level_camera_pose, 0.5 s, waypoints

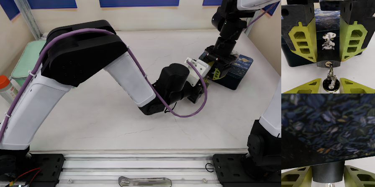R 249 417 466, -14 98 -12, 61 -1 -79, 31. L 210 417 434, 79 21 58, 59 -1 -81, 16. Camera 477, -2 74 67, 100 3 0
R562604366486598488561499421031 L553604359579521558559499419016

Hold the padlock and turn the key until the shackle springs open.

R562604366486598488561499421000 L552605359579521558560499420000
